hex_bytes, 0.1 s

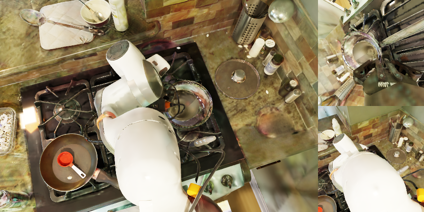R 19 901 364, 36 93 -3, -93 36 10, 12. Camera 1041, 0 93 36, 100 0 0

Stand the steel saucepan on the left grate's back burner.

8027F97DE800800800FF5
